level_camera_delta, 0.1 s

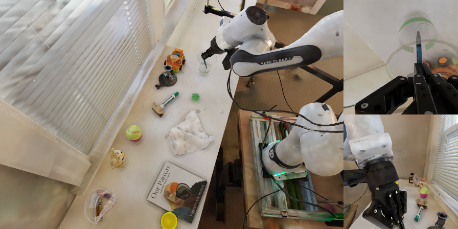R 161 693 658, -30 89 35, -75 0 -66, 6. Camera 799, 0 89 45, 100 -1 0

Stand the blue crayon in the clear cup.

R500515499500500500494
